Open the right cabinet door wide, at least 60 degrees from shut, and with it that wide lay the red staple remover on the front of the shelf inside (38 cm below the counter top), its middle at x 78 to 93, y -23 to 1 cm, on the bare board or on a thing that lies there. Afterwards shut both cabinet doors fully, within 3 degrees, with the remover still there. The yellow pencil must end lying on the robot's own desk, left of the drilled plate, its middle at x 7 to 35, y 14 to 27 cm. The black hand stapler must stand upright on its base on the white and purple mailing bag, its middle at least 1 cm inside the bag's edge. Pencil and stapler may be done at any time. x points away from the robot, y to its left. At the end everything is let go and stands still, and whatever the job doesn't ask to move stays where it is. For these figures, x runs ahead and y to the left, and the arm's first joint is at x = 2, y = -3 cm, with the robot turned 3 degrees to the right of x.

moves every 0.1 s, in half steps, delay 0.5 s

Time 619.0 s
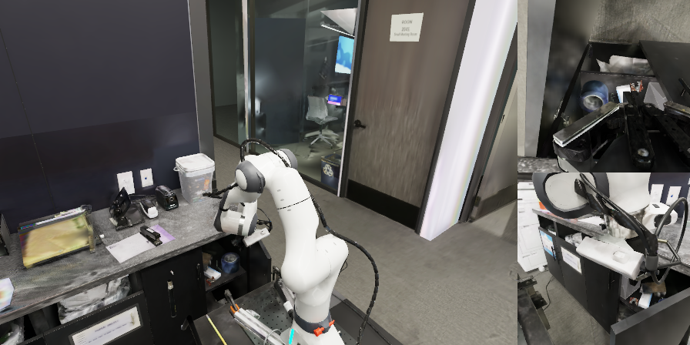C524 R480742569489597522420505440001e506599483

R555484536488500493500
R566480546488500493500
R554482548492498493500
R556504549492498493500
R554526548490496492500
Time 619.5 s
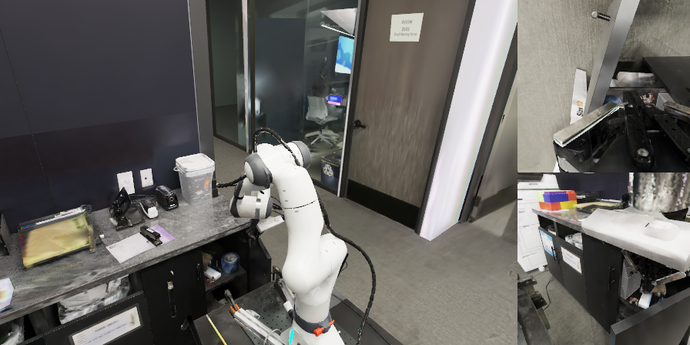C524 R498735570494599512418502443001e514592478

R539530543493496491500
R521554540497494492500
R502574535498494495500
R490564531
R480560531
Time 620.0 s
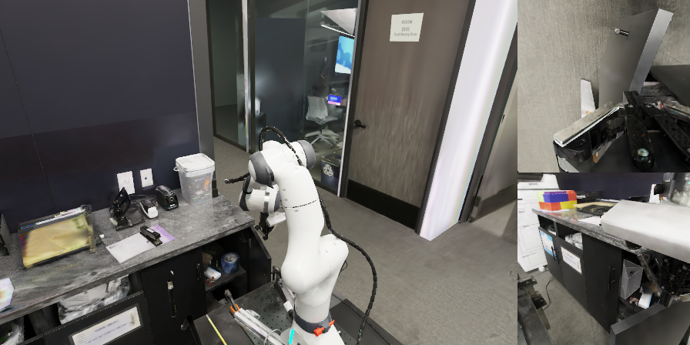C524 R510734573496600505417499444001e516593481

R475552533505498498500
R463536531507498498500
R455522528509498499500
R447510522513496501500
R439504520515494501500
